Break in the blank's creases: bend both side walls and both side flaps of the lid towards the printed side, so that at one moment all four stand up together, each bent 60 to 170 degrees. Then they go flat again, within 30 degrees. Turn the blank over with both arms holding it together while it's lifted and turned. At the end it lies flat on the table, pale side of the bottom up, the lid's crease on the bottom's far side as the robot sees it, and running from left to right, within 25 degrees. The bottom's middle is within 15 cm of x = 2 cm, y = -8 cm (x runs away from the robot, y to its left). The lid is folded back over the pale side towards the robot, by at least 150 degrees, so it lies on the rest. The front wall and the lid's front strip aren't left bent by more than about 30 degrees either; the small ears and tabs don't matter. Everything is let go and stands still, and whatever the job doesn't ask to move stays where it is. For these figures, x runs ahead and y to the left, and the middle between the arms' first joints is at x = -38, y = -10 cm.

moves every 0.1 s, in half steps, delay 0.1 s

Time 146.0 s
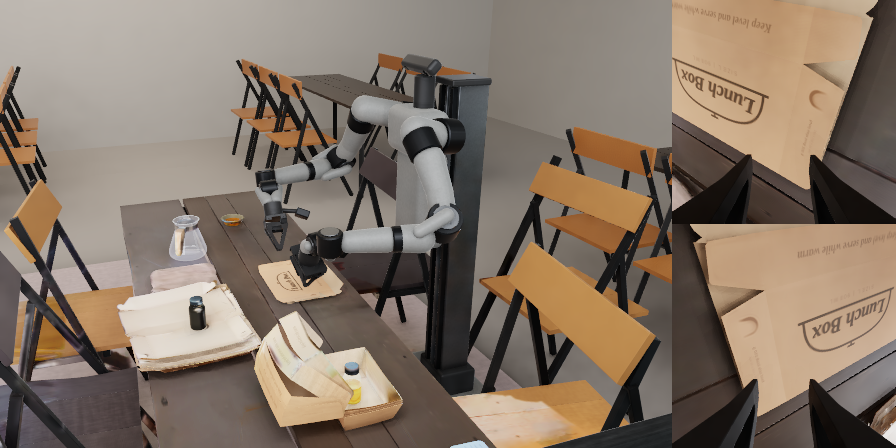C520 R454690719518587454518451415041e501640799 L477690660482587546546549426045e565638632

R487440581517496506539 L544442429483504494534
R492468550511496504527 L526468452487502495522
R497490520506498502513 L510490480493502497508e504474489
hold
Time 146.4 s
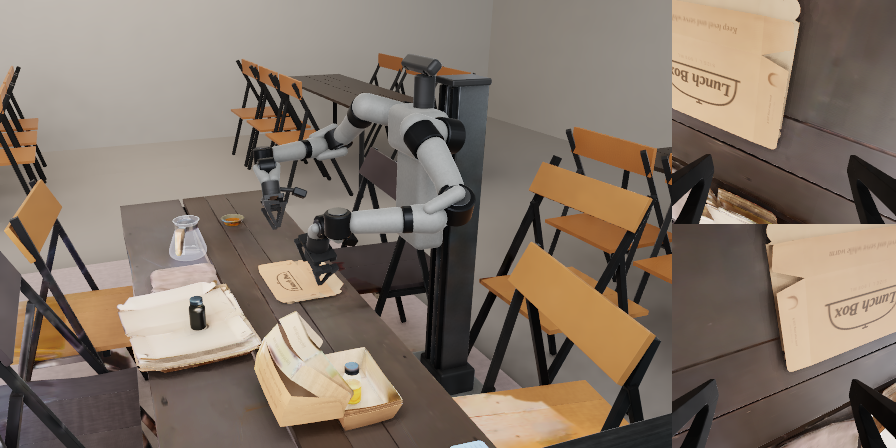C520 R451679731515591462521459411084e498627808 L483681649486591538546540421087e569625625

R506504502
R504504501 L500500496
R504502501
R504502501
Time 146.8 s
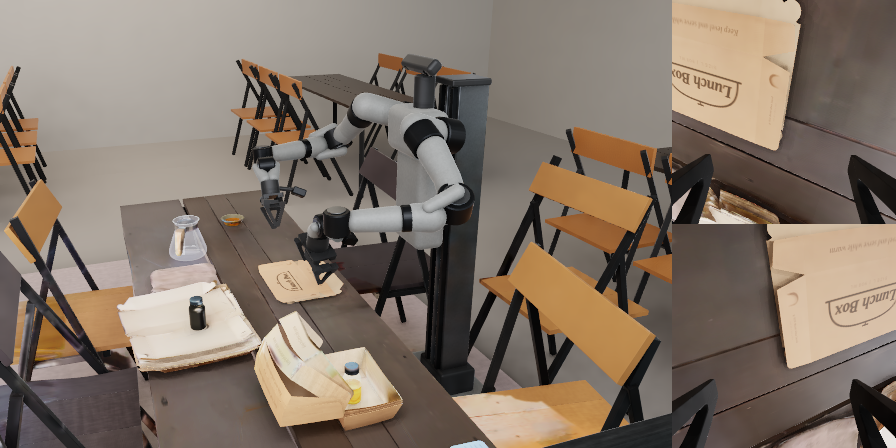C520 R451679731515591462521459411084e498627808 L483680650486591538545540420087e569624625

hold
hold
hold
hold
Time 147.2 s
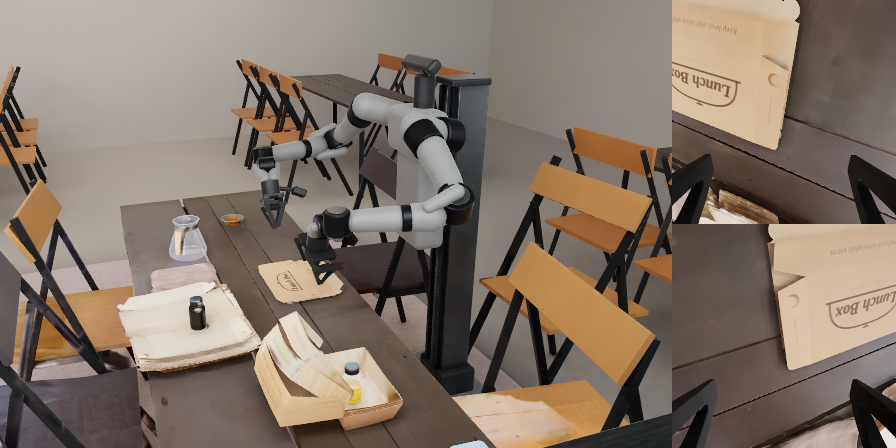C520 R451679731515591462522460411084e498627808 L483681649486591538545540420087e569624625

hold
hold
hold
hold
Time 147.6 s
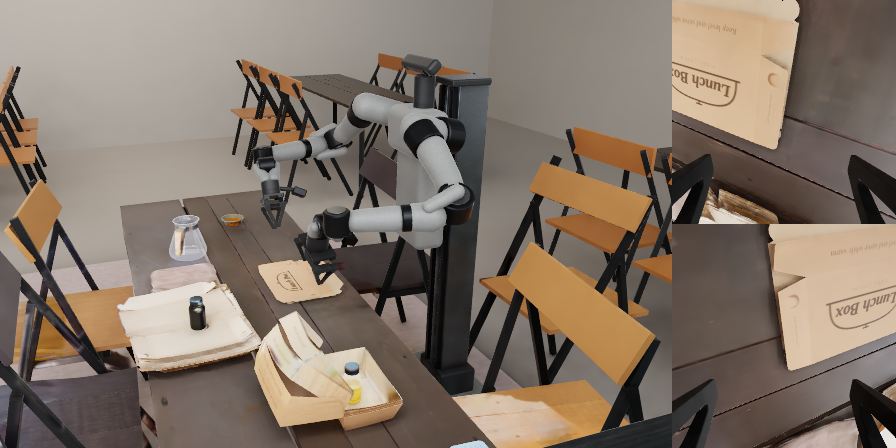C520 R451679731515591462522460411084e498627808 L483681649486592538545540420087e569624625

hold
hold
hold
hold
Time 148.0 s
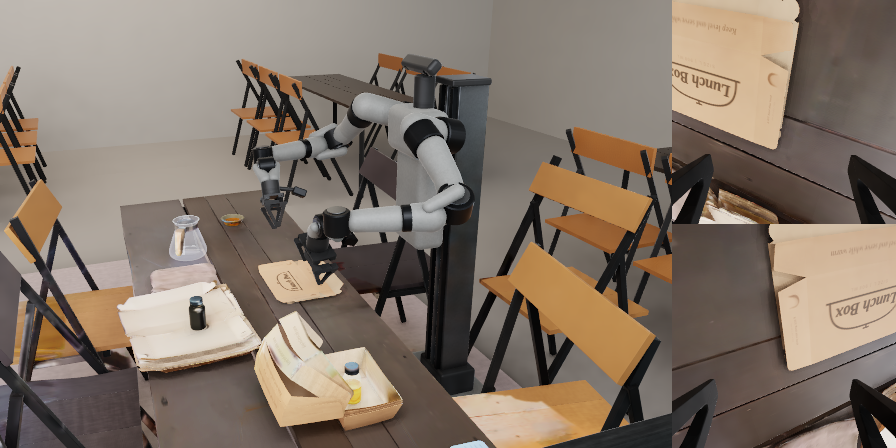C520 R451679731515591462522460411084e498627808 L483681649486592538545540420087e569624625

hold
hold
hold
hold
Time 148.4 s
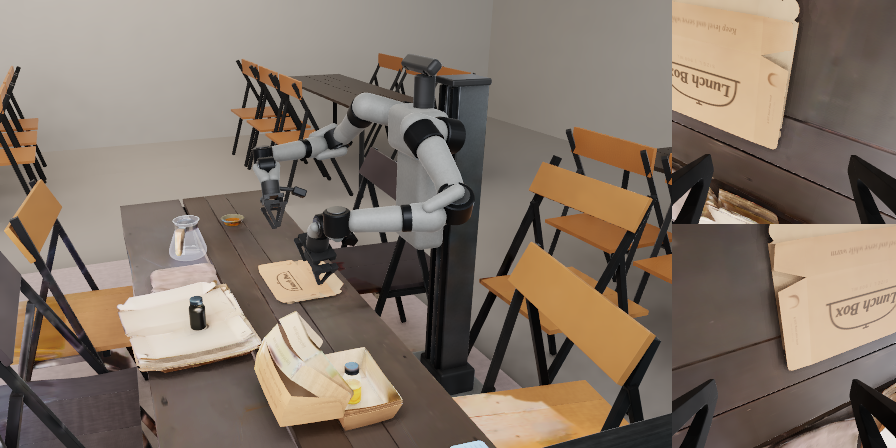C520 R451679731515591462522460411084e498627808 L483681649486592538545540420087e569624625

done
